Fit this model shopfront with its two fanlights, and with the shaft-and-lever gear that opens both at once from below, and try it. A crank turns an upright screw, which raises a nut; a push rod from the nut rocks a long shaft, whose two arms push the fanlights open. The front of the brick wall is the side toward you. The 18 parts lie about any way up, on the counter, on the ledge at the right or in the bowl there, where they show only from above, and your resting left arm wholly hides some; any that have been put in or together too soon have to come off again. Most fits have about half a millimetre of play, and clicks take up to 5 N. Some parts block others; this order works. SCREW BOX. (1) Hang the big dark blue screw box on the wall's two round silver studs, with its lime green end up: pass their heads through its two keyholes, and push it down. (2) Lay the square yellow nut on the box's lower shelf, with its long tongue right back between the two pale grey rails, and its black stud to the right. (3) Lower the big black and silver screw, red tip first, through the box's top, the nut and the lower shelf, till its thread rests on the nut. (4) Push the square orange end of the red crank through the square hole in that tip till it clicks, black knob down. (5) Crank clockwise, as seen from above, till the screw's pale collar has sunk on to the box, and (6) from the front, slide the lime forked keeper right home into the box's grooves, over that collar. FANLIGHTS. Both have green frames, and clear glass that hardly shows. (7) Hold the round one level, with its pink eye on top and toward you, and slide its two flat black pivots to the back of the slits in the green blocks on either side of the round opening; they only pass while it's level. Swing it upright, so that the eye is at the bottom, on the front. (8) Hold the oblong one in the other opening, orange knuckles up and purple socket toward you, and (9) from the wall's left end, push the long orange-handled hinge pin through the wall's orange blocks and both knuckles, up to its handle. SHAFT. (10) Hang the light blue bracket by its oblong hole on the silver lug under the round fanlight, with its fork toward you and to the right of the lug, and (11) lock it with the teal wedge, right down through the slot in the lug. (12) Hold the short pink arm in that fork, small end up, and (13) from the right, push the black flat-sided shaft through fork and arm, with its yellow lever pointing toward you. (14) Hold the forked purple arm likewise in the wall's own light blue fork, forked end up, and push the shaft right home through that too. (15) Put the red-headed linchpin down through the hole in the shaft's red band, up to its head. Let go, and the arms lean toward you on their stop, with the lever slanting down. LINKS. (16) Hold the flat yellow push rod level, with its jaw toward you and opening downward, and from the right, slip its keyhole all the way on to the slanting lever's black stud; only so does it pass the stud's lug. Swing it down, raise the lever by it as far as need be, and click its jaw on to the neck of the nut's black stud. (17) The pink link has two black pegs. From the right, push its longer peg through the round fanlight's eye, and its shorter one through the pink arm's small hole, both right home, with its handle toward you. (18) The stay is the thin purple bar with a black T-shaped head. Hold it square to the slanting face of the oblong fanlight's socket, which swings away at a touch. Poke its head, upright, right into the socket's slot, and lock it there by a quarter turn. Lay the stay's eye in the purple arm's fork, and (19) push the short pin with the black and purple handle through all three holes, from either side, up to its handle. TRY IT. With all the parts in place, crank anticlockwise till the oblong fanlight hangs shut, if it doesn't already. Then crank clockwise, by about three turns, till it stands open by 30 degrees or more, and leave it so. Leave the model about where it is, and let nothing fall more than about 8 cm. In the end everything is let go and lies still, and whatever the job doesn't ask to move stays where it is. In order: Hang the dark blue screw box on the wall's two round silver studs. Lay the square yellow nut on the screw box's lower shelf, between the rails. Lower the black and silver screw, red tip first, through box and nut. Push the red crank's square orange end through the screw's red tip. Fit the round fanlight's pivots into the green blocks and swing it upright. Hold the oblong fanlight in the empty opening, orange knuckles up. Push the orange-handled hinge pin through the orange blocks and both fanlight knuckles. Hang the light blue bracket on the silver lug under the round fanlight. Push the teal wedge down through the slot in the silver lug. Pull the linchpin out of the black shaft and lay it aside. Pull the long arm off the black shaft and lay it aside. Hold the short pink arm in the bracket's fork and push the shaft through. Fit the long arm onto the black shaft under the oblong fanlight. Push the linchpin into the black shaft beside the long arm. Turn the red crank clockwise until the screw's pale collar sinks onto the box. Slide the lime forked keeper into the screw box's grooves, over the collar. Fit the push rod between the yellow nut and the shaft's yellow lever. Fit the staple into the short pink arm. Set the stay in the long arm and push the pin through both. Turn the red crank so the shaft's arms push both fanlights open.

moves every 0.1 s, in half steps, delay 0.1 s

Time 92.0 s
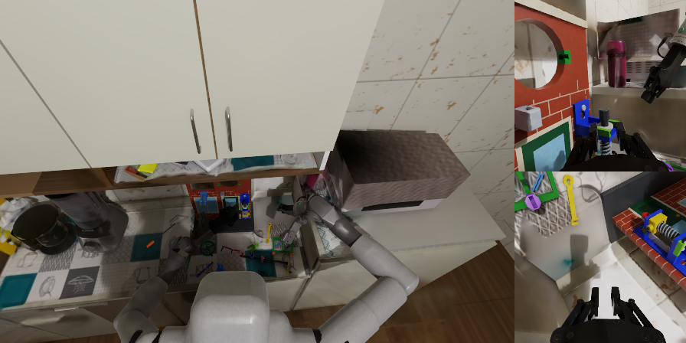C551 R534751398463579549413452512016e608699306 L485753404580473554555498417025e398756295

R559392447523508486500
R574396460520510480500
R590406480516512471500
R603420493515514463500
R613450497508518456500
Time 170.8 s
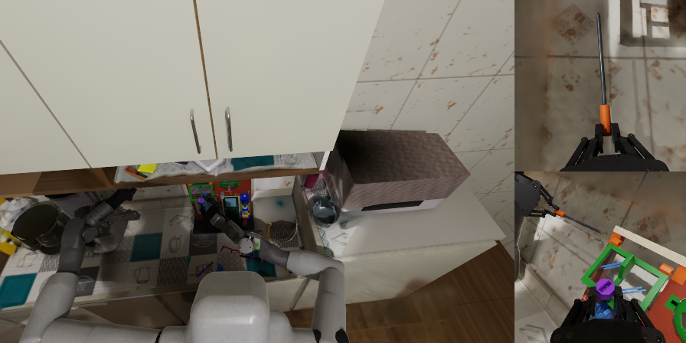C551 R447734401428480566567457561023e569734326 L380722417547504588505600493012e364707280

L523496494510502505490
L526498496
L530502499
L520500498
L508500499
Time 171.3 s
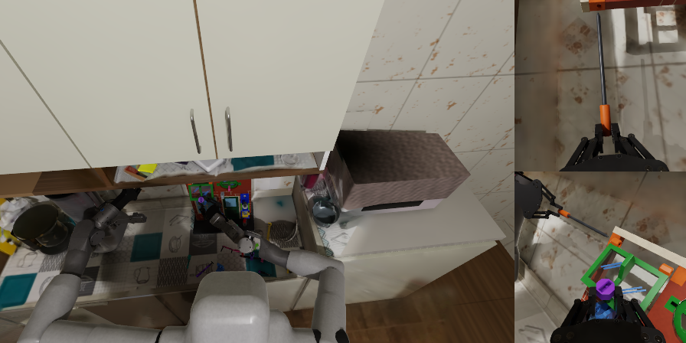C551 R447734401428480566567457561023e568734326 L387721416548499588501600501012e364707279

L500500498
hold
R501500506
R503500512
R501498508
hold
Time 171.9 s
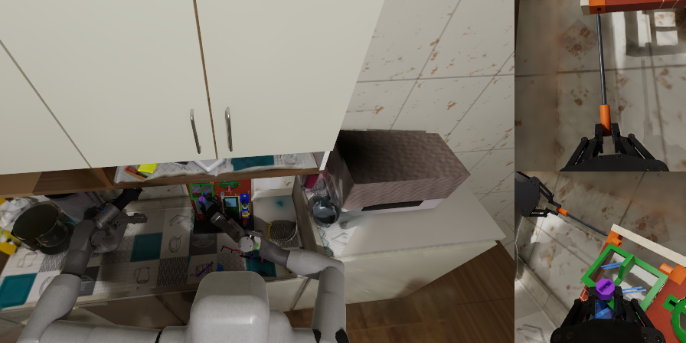C551 R447734403428480566567457560023e568734327 L387721416548499588501600501012e364707279

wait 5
R500500502
R499500506
R501500508
R501500508
R499500508
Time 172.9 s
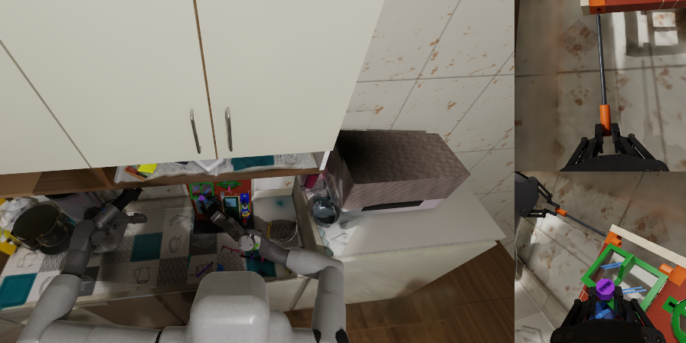C551 R447734404428480566567457561023e568734327 L387721416548499588501600501012e364707279

R499500510
R499500508
R499500508
R499500508
R501500508
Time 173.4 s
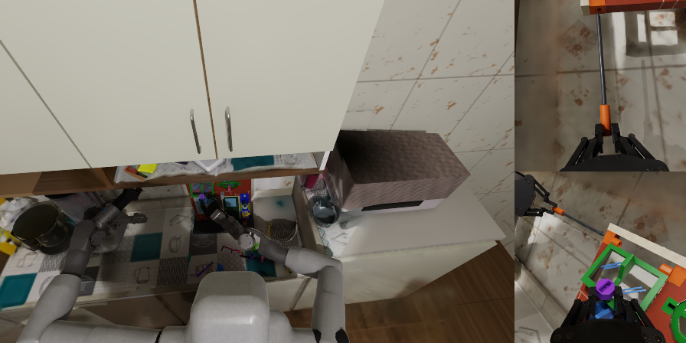C551 R447734406428480566567457560023e567734327 L387721416548499588501600501012e364707279

R501500506
R499500506
R500500504
hold
hold
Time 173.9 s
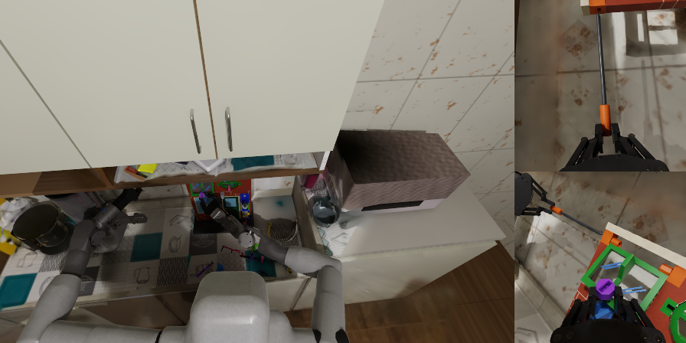C551 R447734407428480566567457560023e566733328 L387721416548499588501600501012e364707279

hold
R500500502
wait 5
L504500500498502500490
L508502501496504498490
L506498501
hold
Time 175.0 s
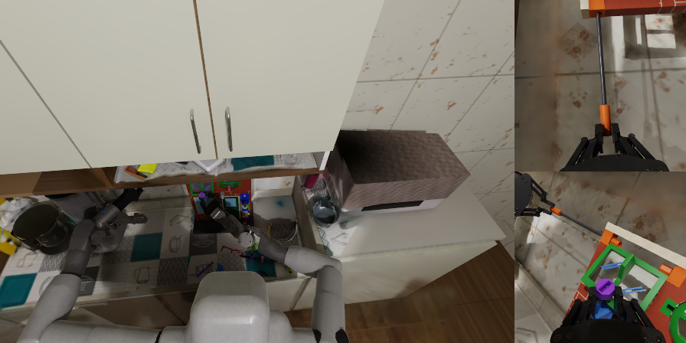C551 R447734407428480566567457560023e566733328 L388721416549500587502600499012e364707279

hold
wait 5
L498502502
L498502502
hold
hold
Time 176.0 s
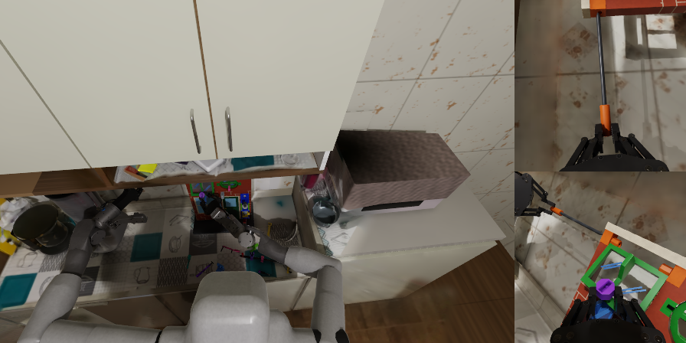C551 R447734407428480566567457560023e566733328 L387721416549500587502600499012e364707279

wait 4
L502500500
L504500500
L508500501
L510500501
L510500499
L508502499
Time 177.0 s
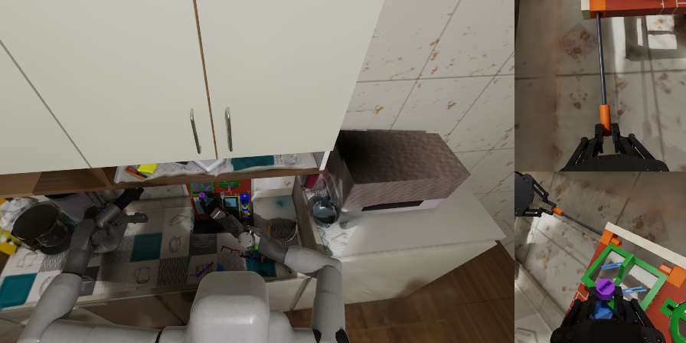C551 R447734407428480566567457560023e566733328 L388721417549500587502600499012e364707279

L510502499
L514504499
L516504497
L518504496
L518504496
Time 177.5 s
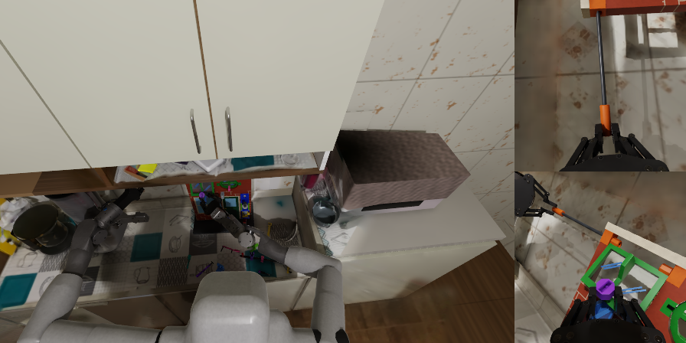C551 R447734407428480566567457560023e566733328 L388721417547500588502600499012e364707279

L518504496
L518504496
L518504496
L518504496
L518504496
L518504496
L518504496
L518504496
L518504496
L518504496
L518504496
L518504496
L518504496
L518504496
L510502495
L504500494500502500490
L506502495
L506504495
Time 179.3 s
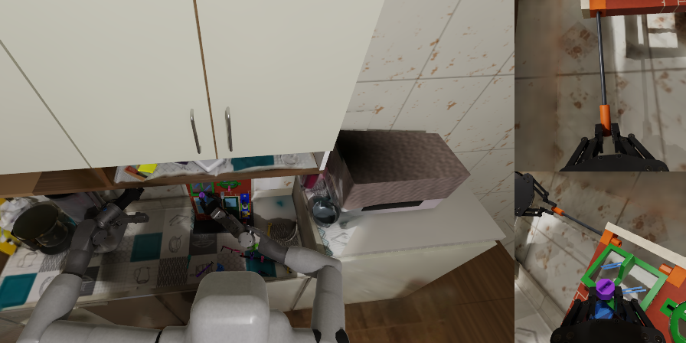C551 R447734407428480566567457560023e566733328 L388721416547500588501600500012e364707279

L506506497
L506508499
L506506501
L506506502
L506506502
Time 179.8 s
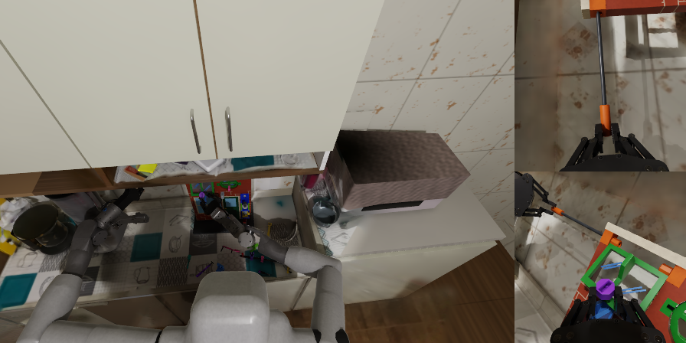C551 R447734407428480566567457560023e566733328 L388721417548499588502600500012e364707279

L506504502
L506502501
L506500499
L504498494
L505498492
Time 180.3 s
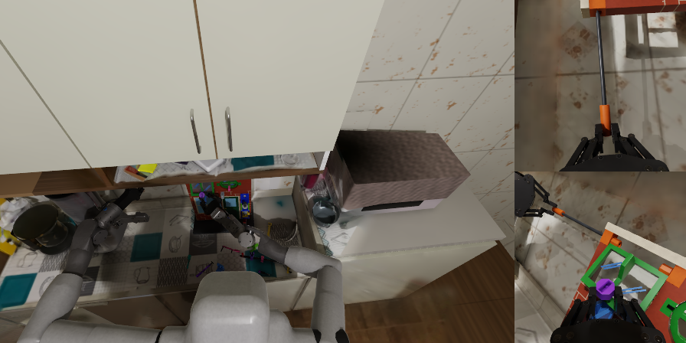C551 R447734407428480566567457560023e566733328 L388721417548499588502600500012e364707279

L506502495
L508506495
L506508497
L506508497
L506510499
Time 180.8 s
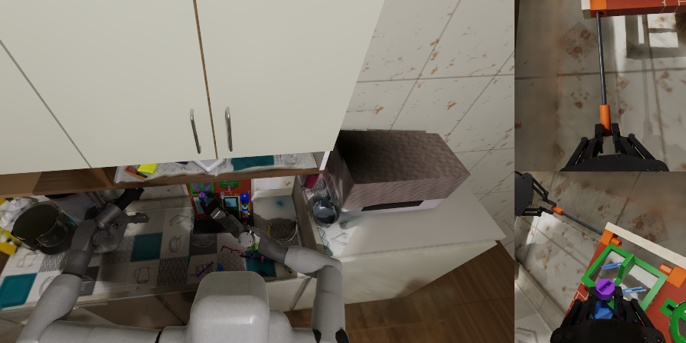C551 R447734407428480566567457560023e566733328 L388721416547499588502600500012e364707279

L506510501
L506508502
L506504504
L506502502
L506500501
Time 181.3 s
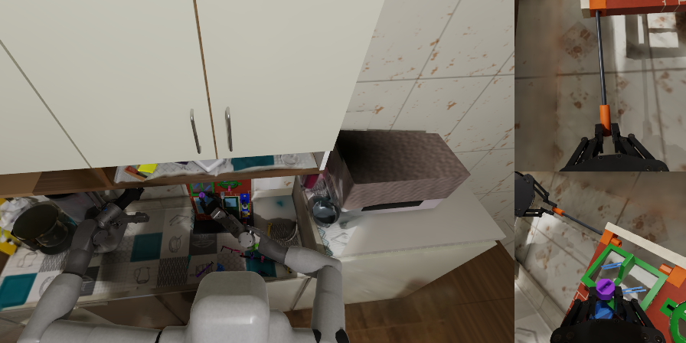C551 R447734407428480566567457560023e566733328 L388721417548499588502600500012e364707279

L504498496
L504498494
L507500493
L507504491
L514506495
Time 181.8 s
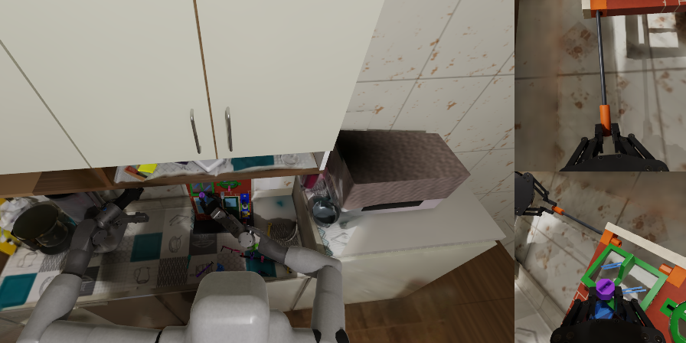C551 R447734407428480566567457560023e566733328 L388720416547499588501600500012e364707279

L522506502
L522506502
L522506500
L522506498
L522506496
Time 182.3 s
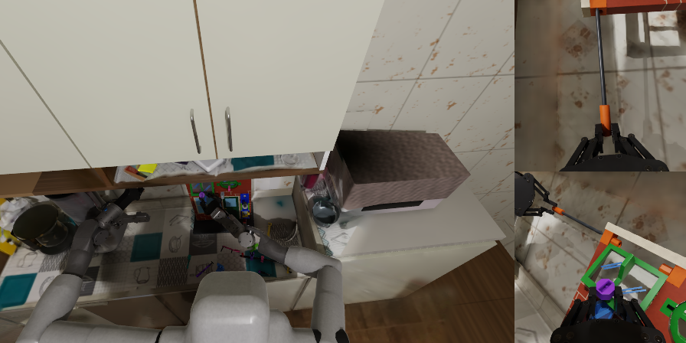C551 R447734407428480566567457560023e566733328 L388721417546499589501600500012e363707278

L522506496
L522506496500506498490
L520506496500506498490
L520506496498506500490
L522506496498506500490
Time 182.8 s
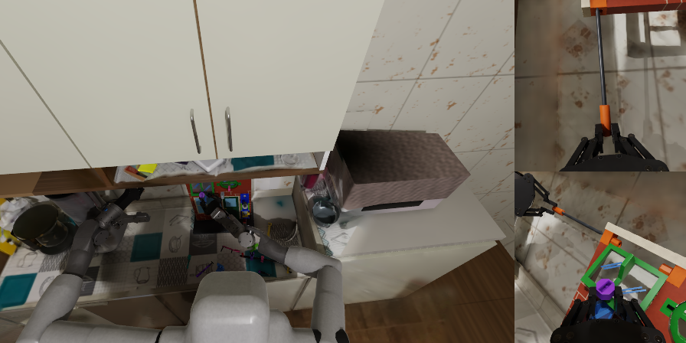C551 R447734407428480566567457560023e566733328 L388721417546499589501600501012e363707278

L522506496
L520506496
L520506496
L522506496
L522506496
L520506496
L520506496
L522506496
L518506496
L512506497498502500490
L510506497
L506504497498500500490
L502506496498498500490
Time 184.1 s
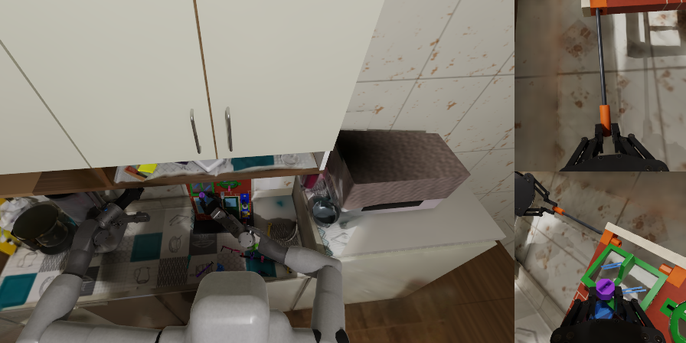C551 R447734407428480566567457560023e566733328 L388720417546499589501600500012e363706278

L498506496
L496506498500498500490
L492504499500496502490
L494504498
L498504498
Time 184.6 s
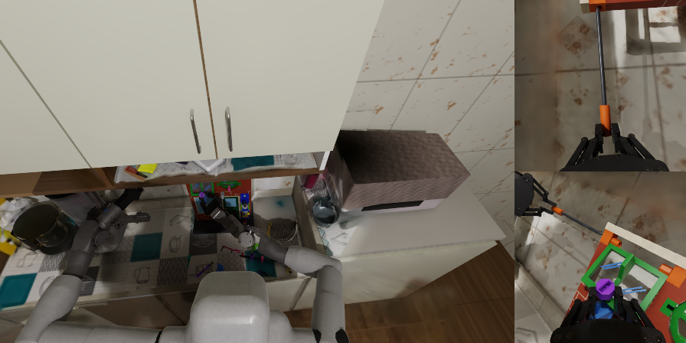C551 R447734407428480566567457560023e566733328 L387721417544499590501600500012e363706278

L500504498
L500504498
L500504498
L500504498
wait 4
L502502500498500498490
L504502500
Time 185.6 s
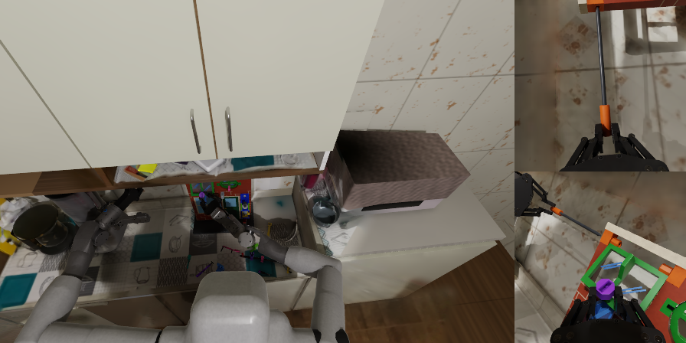C551 R447734407428480566567457560023e566733328 L387721416544500590501600500012e363706277

hold
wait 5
L502500500
L506500501
L506500501
L506500501
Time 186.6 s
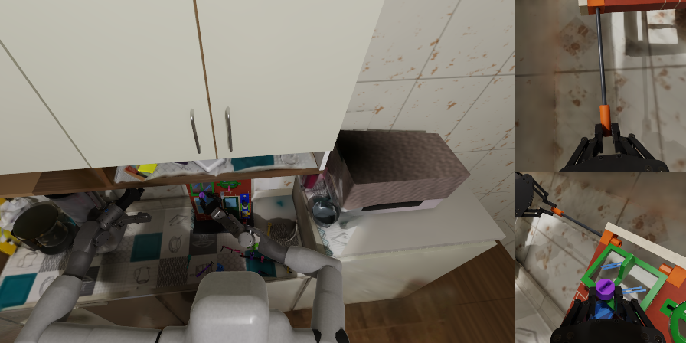C551 R447734407428480566567457560023e566733328 L388721416543500590501600499012e363706277

L508500501
L512498501
L514498501
L516498499
L520500498
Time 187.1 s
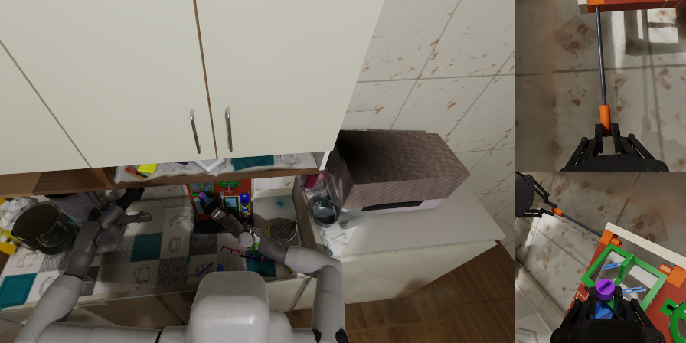C551 R447734407428480566567457560023e566733328 L388721417542500591501600499012e363706277

L524500498
L522500498
L522500496500506498490
L522502496500506498490
L522502496500506498490
L522500496500506498490
L522500498500506498490
L522500498500506498490
L522500496500506498490
L522500496500506498490
L522500498500506498490
L522500498500506498490
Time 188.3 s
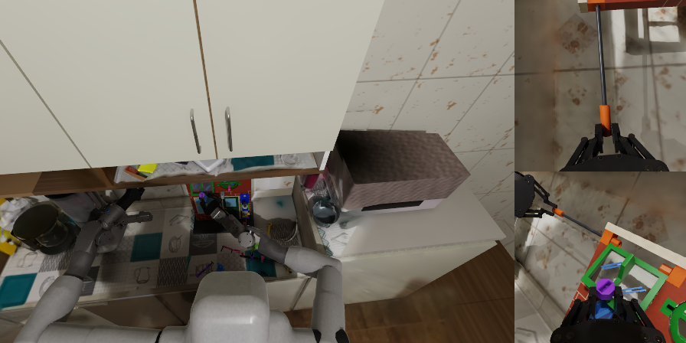C551 R447734407428480566567457560023e566733328 L388721417541500591501600499012e363705277

L522500498500506498490
L522500498500506498490
L522500498500506498490
L522500498500506498490
L514500495502500498490
L505500492502496498490
L507502493
L508502499
L508502503
L508500503
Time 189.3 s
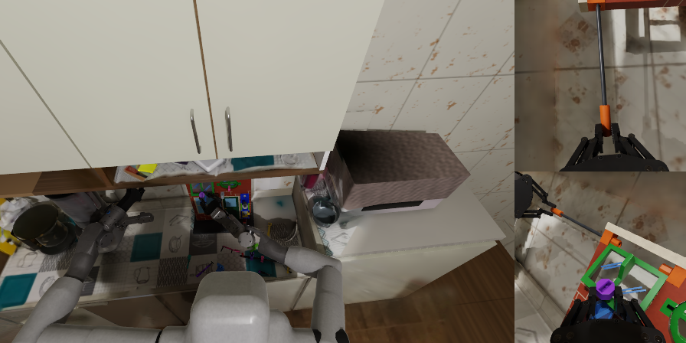C551 R447734407428480566567457560023e566733328 L388722416539499592502600500012e363705276

L508500503
L508498505
L508496503
L508494499
L508494497
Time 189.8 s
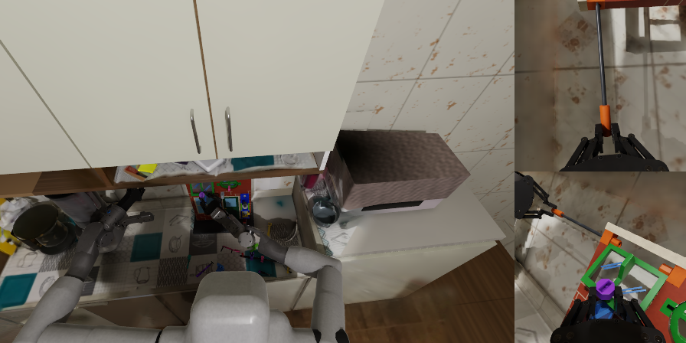C551 R447734407428480566567457560023e566733328 L388722417539500592502600500012e363705276

L508492495
L508496495
L506500495
L506502497
L508504499
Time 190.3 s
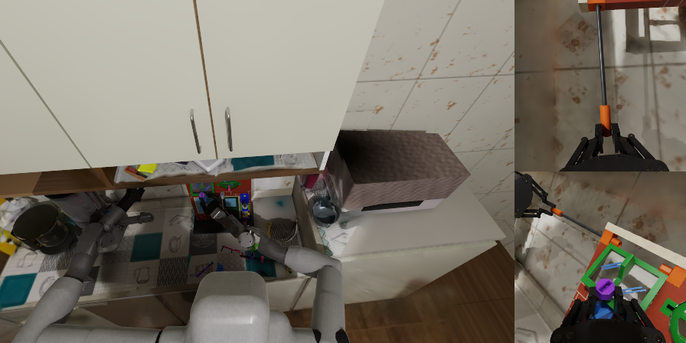C551 R447734407428480566567457560023e566733328 L388722416539499592502600500012e363704276

L508504503
L508504505
L507502507
L507498507
L508494505
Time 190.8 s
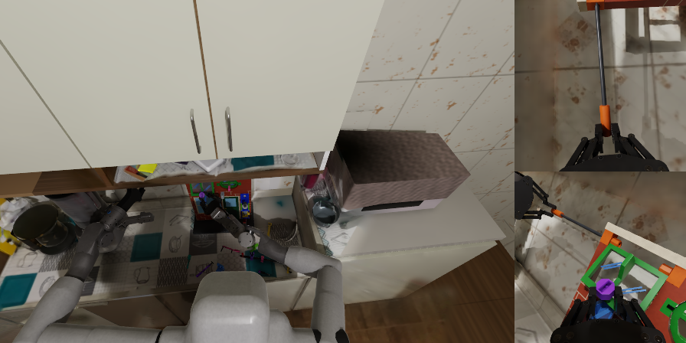C551 R447734407428480566567457560023e566733328 L388722417539499592502600500012e363705276

L508490501
L508490497
L506490495
L507494493
L507496491
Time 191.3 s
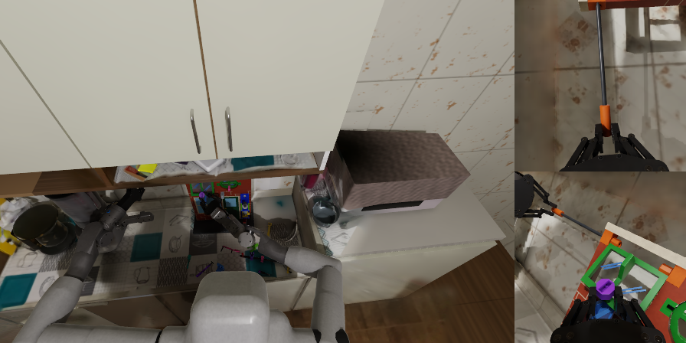C551 R447734407428480566567457560023e566733328 L388721417539500592502600499012e363705276

L507500493
L508506497
L514502501
L522500506
L522498506
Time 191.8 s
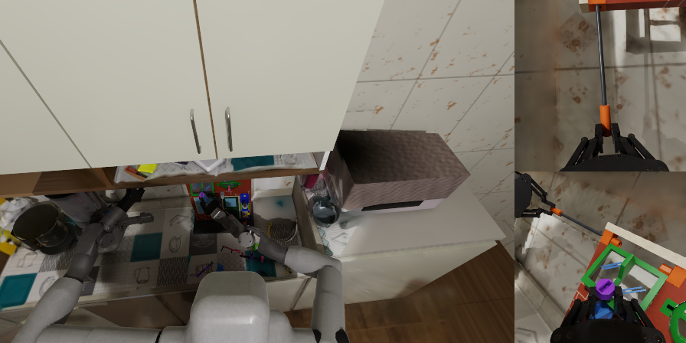C551 R447734407428480566567457560023e566733328 L388721416538499593502600500012e363704276

L522498502
L522500500
L522500498
L522500498
L522498498
L522498498
L522500498
L522500498
L522500498
L522498498
L522498498
L522500498
L522500498
L522500498
L522500498
L522498498
L518498498
L514498499
L510500497
L506502497
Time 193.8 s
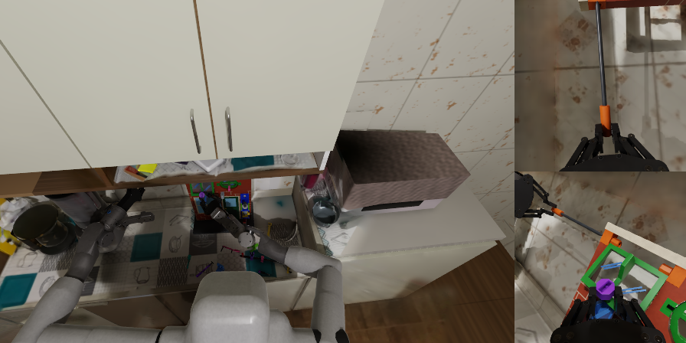C551 R447734407428480566567457560023e566733328 L388721417538499592502600500012e363705276

L502500498
L500500498
L494500499
L488500499
L492500499
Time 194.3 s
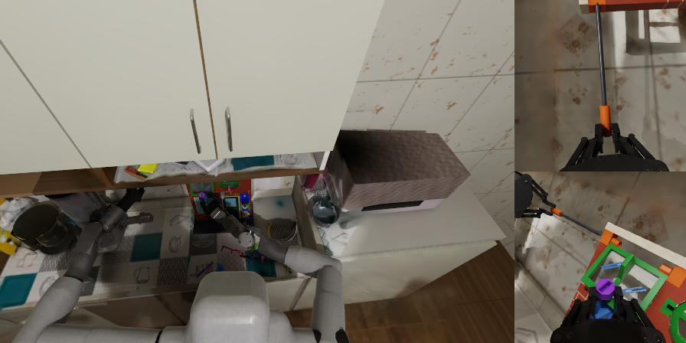C551 R447734407428480566567457560023e566733328 L388722416540499592503600500013e363705276

L496500500
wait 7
L502498502500492502490
L502498504498486504490
L510498501498494502490
L508498501
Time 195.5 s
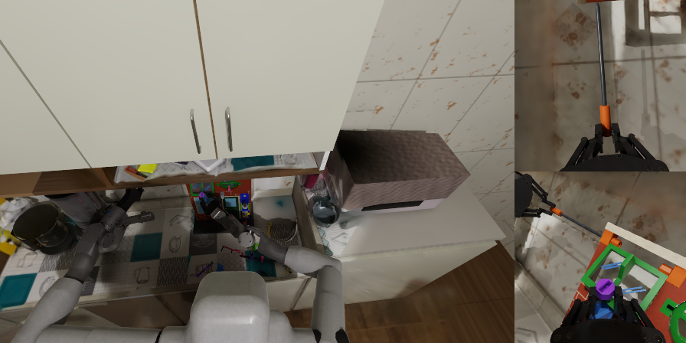C551 R447734407428480566567457560023e566733328 L387722416534500594501600499013e363704275

hold
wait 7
L502498498
L502498494
L500498496
hold
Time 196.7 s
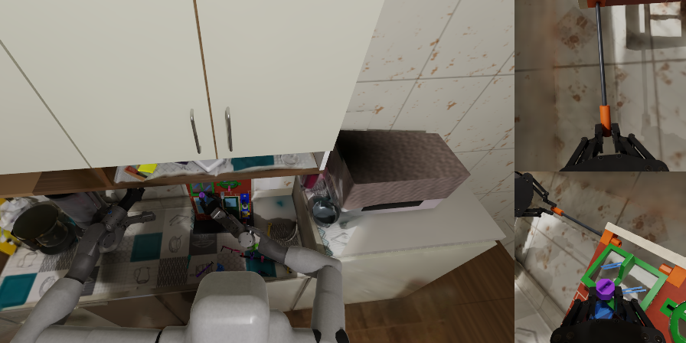C551 R447734407428480566567457560023e566733328 L388721416535501594501600499013e363703275

hold
hold
hold
hold
hold
L498502500
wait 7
L502502500
L506502499
L508500499
L512500499
L510500501
L510500501
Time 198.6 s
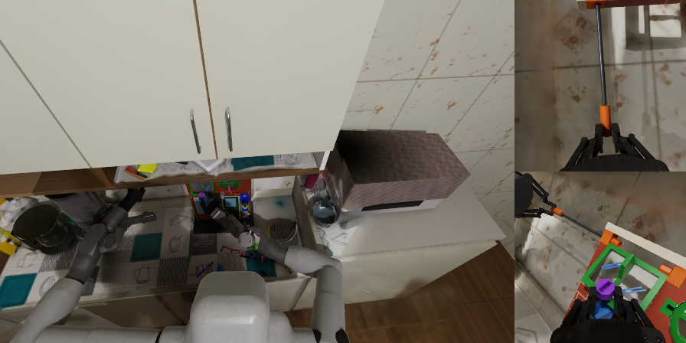C551 R447734407428480566567457560023e566733328 L389721416534500594501600499013e363703275

L510500501
L510500501
L514500501
L518500500500504500490
L516500499
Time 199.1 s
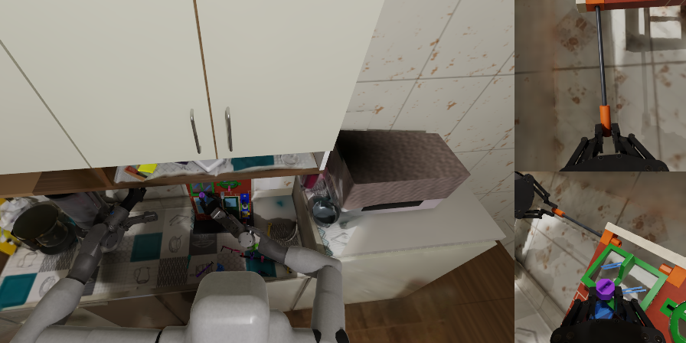C551 R447734407428480566567457560023e566733328 L390721416534500594501600499012e363703275

L510500501
L506498501
L506500501
L504500500
L504500500
L504500500
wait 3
L506500499
L512500499
L512500501
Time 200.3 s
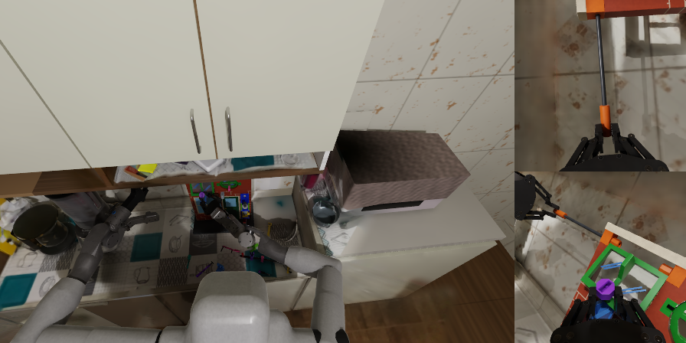C551 R447734407428480566567457560023e566733328 L393721416536500593501600499012e363704275

L508502503500502498490
L508500501
L504500500
L504500500
L504502500
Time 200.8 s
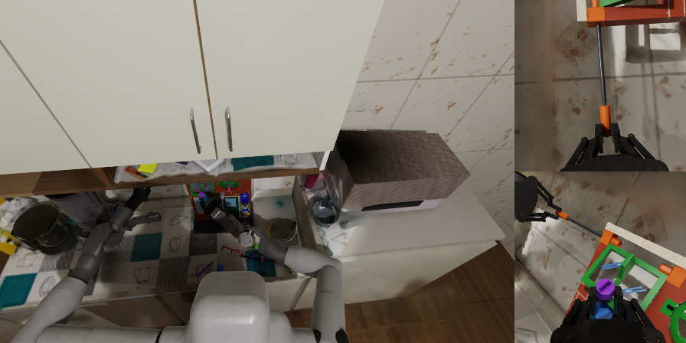C551 R447734407428480566567457560023e566733328 L395722416537500593501600499012e363704276

L506502501
L508500503
L508500501
L508502501
hold
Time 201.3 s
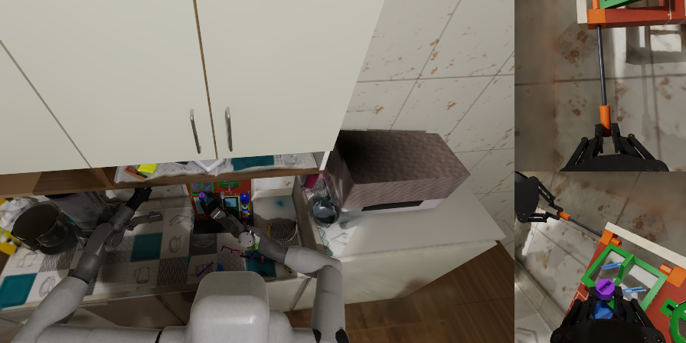C551 R447734407428480566567457560023e566733328 L396722417536500593501600499012e363705276

hold
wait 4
L516500499
L532500499
L542500500
L540502499
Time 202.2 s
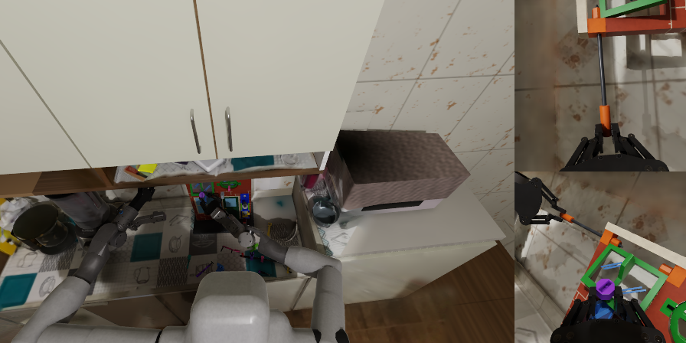C551 R447734407428480566567457560023e566733328 L400722417536500593501600500012e363705277

L540502499
L542500500
L544500498500500502490
L542500498
L542500498
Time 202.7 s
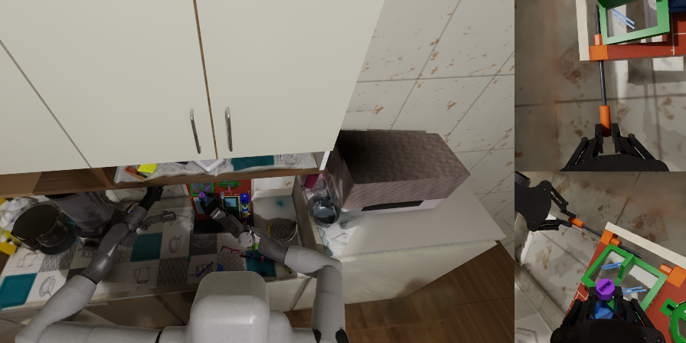C551 R447734407428480566567457560023e566733328 L408721417534500594500600500012e363707278

L544502498
L532502499
L524502498
L518502498
L518502496
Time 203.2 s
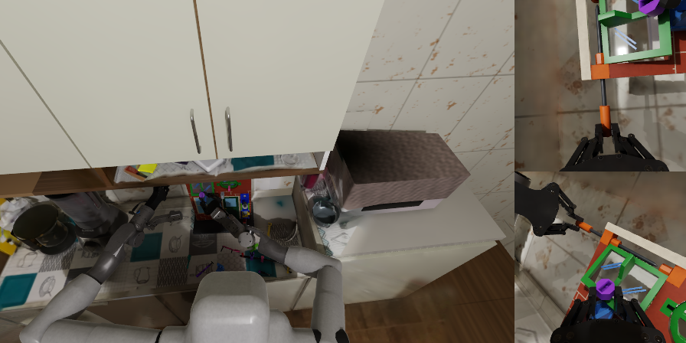C551 R447734407428480566567457560023e566733328 L413721417534500594500600500012e364708280

L518502496
L520502496
L522504496
L524504496
L524504496
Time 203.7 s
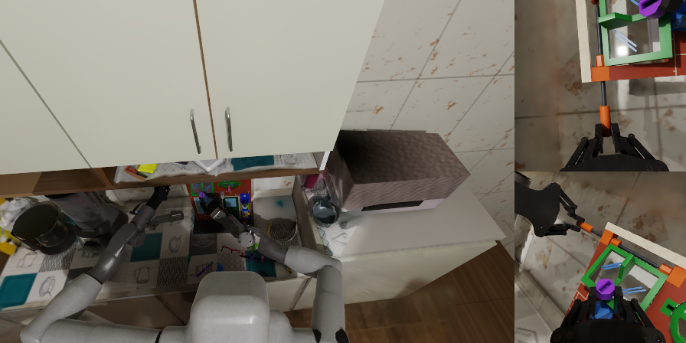C551 R447734407428480566567457560023e566733328 L414721417533500594500600500012e364708280

L518504496
L518504496
L518502496
L518502496
L518504496
L516504495
L516502495
L516502495
L516502495
L516504495
L516504495
L516502495
L516502495
L516504495
L516504495
L516502495
R502500500 L516502495
R502498500500502498490 L516504495
R500500500500504500490 L516504495
L516502495
R498500500502502504490 L516502495
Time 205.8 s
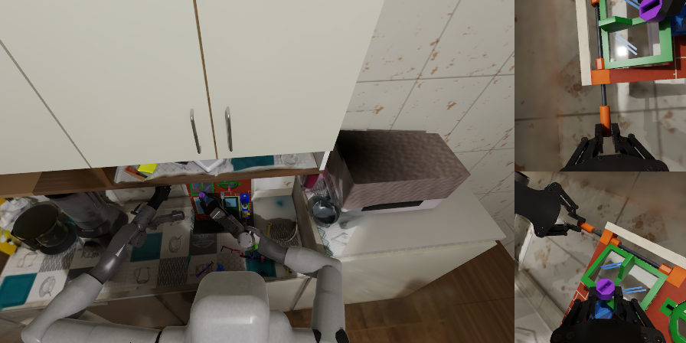C551 R447734407429480567568457560023e566734328 L415721418533500594500600500012e364709280

R498502500502500504490 L516504495
R500502500500498504490 L516502495
R500502502498496502490 L516502495
R502500502498496498490 L516504495
L516504495
